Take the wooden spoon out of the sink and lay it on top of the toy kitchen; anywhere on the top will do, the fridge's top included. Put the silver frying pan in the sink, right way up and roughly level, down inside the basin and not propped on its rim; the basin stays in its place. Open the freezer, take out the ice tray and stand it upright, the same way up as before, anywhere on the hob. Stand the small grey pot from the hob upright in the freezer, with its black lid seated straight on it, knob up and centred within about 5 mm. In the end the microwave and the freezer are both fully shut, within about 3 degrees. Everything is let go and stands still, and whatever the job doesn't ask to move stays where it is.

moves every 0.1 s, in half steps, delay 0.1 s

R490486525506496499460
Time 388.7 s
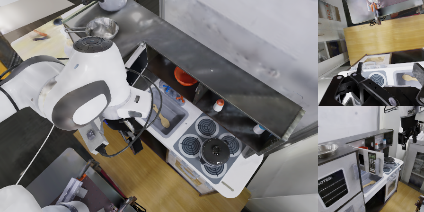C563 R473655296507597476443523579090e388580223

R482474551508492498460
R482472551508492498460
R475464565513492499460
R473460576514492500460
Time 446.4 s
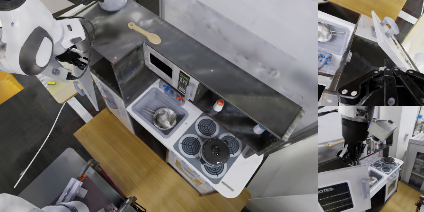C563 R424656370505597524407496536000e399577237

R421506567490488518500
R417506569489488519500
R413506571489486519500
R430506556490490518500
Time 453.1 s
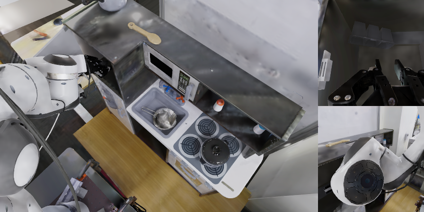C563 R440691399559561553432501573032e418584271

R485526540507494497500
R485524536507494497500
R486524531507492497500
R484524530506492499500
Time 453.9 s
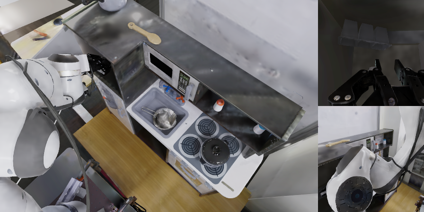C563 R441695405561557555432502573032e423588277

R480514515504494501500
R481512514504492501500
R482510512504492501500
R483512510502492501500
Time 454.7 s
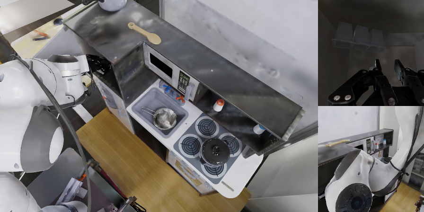C563 R439697407559557557430501571032e423589279

hold
hold
hold
hold
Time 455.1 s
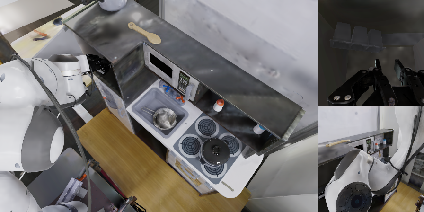C563 R439696407559557558430500571032e424590280

hold
R512510511
R524522521
R535534534
R539542539
R533544540
R525536534
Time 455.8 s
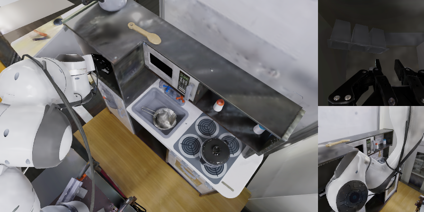C563 R445700411559557558430501571032e427593283

R516528530
R512518525
R510514521
R509512518
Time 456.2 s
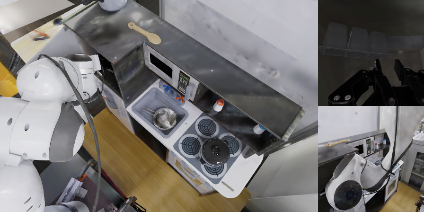C563 R448704415558557558430500571032e430597287

R509512516
R509512516
R509512516
R505508513
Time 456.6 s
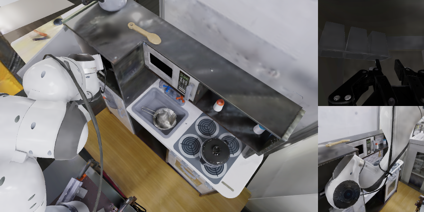C563 R449706416558557558430500571032e431598288

R502506508
R498504506
R497502505
R498500503
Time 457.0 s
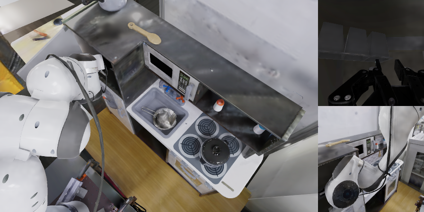C563 R450706417558557558430500571032e432599289

hold
hold
hold
hold
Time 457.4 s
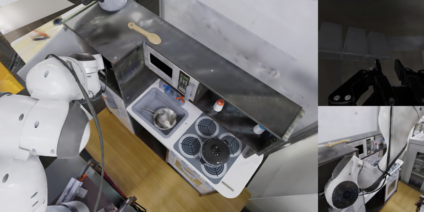C563 R449706417558557558430500571032e432599289

hold
hold
hold
hold
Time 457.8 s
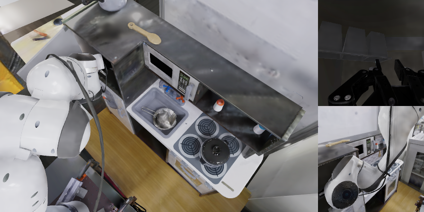C563 R449707418558557558429500571032e432600290

R508506506
R512510511
R515514513
R514514515
R513514516
R512512515
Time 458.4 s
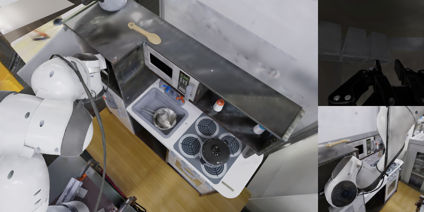C563 R452709419559557557430501571032e433602291

R510512517
R508508513
R503506509
R501502506
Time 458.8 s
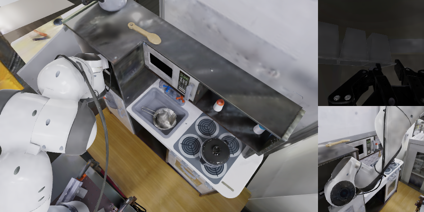C563 R453710421559557557430501571032e434603292

hold
hold
hold
R499498502503500499467
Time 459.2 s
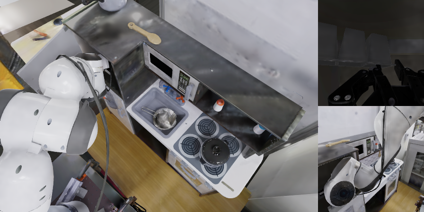C563 R453710421559557557430501571032e434604293

R500498500503500499467
R500500500502502501468
R501500498502502501483
R503504495502502501491
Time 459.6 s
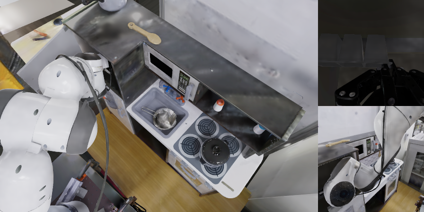C563 R453710422559556558429501570009e434604293

R502504494501502503491
R502504494501502503491
R501504496
R501504496
R501504496
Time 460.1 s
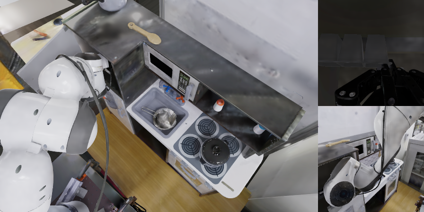C563 R453710422559556558429501571009e434604293

R501504496
R484486484
R470468473501496503491
R443462459501490503491
R421456446501484503491
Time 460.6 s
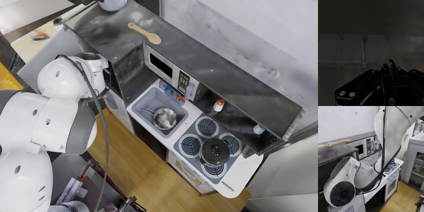C563 R451709421558557559429499570009e433602291

R409454438501480503492
R433458449500484500492
R437456450501482498492
R436454452502480497492
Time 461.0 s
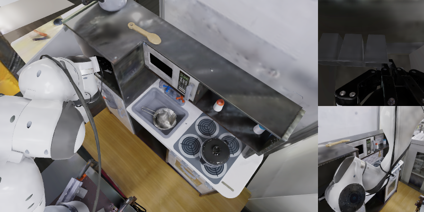C563 R440707415552558562425497566008e429597287

R426454449504478498492
R440458457502482497492
R438456453502480497492
R433454449502480497492
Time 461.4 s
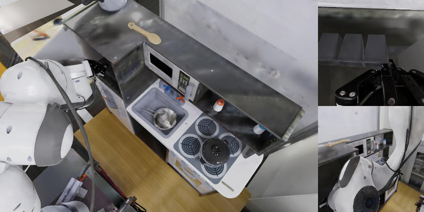C563 R429704408545559567420494559008e425591282

R426452445504478498492
R443456452503482495492
R454456440503486495492
R461460425503490495492
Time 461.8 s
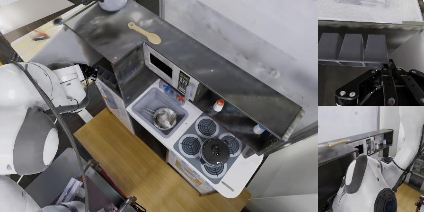C563 R420702402539559570416492553008e420587276

R463460412502492497492
R475462427503492495492
R497464423503500492492
R516468416501506491492
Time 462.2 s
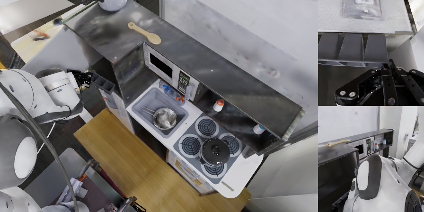C563 R415701392537560571415490552008e414583269

R525474406500510493492
R523474424499508494492
R533474423499514494492
R545476424499518494492
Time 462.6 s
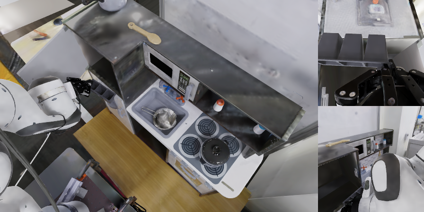C563 R418701380540561568418491557008e408580261

R554480418499522494492
R546480432499518494492
R551480433499518494492
R557482435499520494492
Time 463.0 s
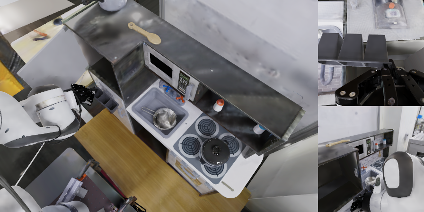C563 R425702370547562563425491565008e403578255

R566486429498524496492
R554484442498518496492
R557484442497520493492
R559484441496522495492
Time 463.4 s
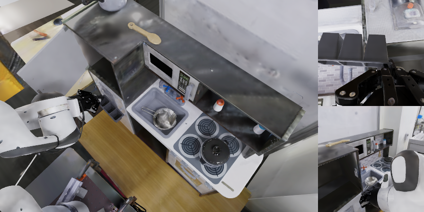C563 R433704361554563556433492574008e401578251

R568486435496524495492
R559484448497518493492
R564484445496518492492
R568486442496520492492
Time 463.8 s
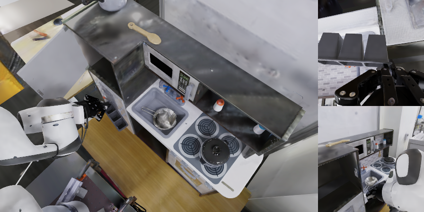C563 R442705353559564549442492581008e399578249

R576488435496524492492
R562486448496518492492
R563486446494520491492
R567486444493520493492
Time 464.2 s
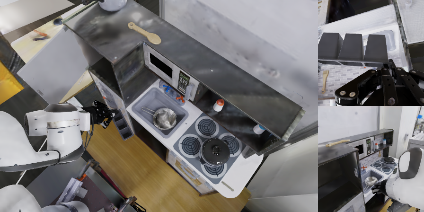C563 R451707345564565540453492588008e399577248

R574488437493524493492
R561486450493518493492
R565486447493518493492
R569486448493520493492
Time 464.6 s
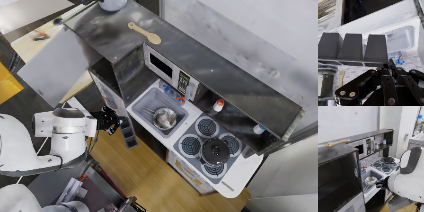C563 R460708337569565531464493593008e400577247

R578488442492524494492
R564488452492518494492
R568492454491518496492
R572496455492520497492
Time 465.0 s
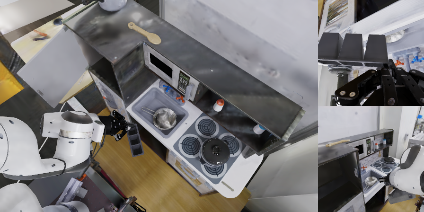C563 R470709330573565522476494597008e401577247

R581500451489524498492
R565502462491518499492
R569506470490520500492
R577506475490522500492
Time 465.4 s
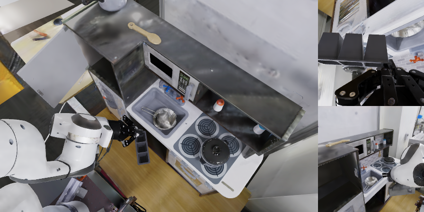C563 R479709322575565512488495599008e404577248

R591506477490526500492
R577506487490518500492
R581510495490518500492
R587510501490520500492
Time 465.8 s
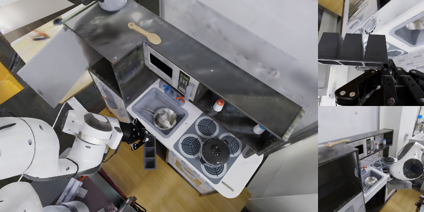C563 R490710317577564502501496600008e411578251

R597508503490524500492
R580506506492518502492
R581508519492518502492
R583506530492518502492
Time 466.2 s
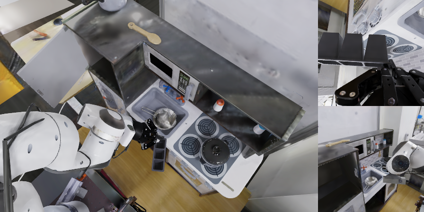C563 R502711316577563492513496599008e420580256

R592502539491520499492
R575502539491514499492
R575504546491514499492
R574506551490514500492
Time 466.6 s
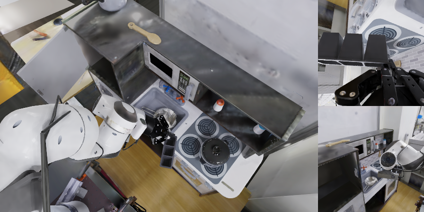C563 R513711320577561484523497597008e429583261

R582500561491516499492
R567500555492510502492
R566508559490510500492
R566514559490512500492
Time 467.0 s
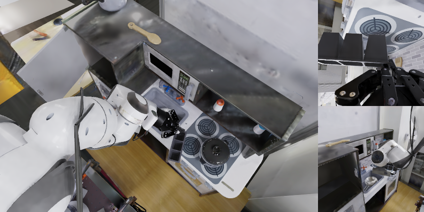C563 R523712325577560477531497595008e437588266

R571516563489514498492
R553514553490510500492
R541530547492508502492
R528538536492506504492
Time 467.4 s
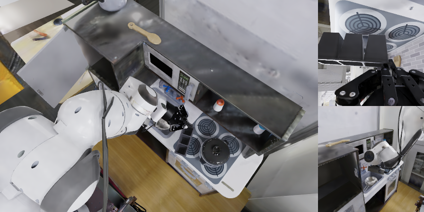C563 R533715332576558471538497593008e445595272

R523538530493504503492
R518526524493502503492
R513520521494502501492
R506516519
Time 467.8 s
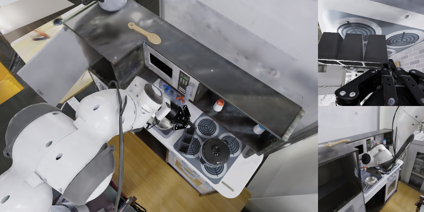C563 R536721334575558469540498592008e449600276

R503514517
R503512517
R503510517
R504510515
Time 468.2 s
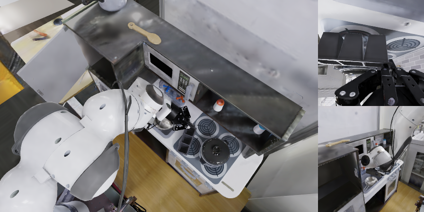C563 R536725334574558468541499591008e451602278

R506512516
R504514515
R504514515
R504512515
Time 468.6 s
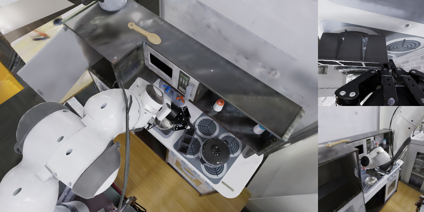C563 R536725334575558467541499591008e451603279

R504512515
R504510515
R504510515
R503510514
R503508514
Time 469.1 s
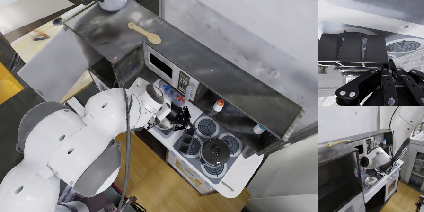C563 R536726335575557467541500591009e452604279

R502506511
R501502506
hold
hold
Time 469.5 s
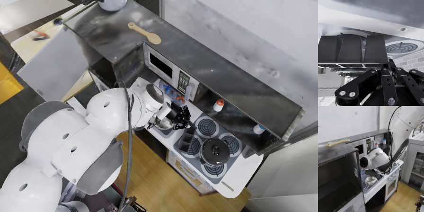C563 R536727336575557467540500592009e452605280

hold
hold
R497498501499498502517
R497498501499498502517
R480478508499498502517
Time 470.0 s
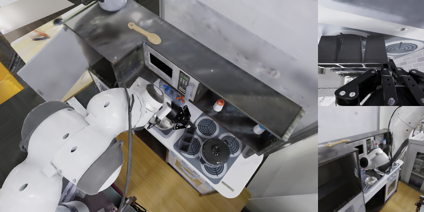C563 R536727336575557467540500592017e452605280

R464456514499500502509
R461434505501496503500
R458418491501492506500
R476420450503486514534
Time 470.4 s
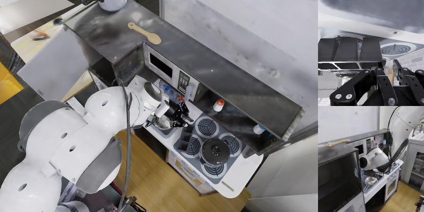C563 R533724340576558471537499593026e450603279

R493428415505478521534
R501442406505482521534
R501440392503480524522
R493436393502476526510
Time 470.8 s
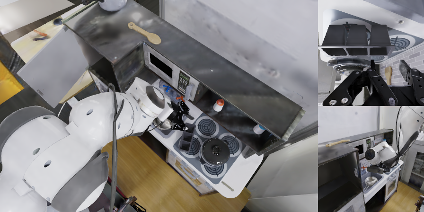C563 R534718333571568482527498596060e446594269

R485442415501478520500
R480434409499476523500
R473430404498474528500
R475430401496468531500
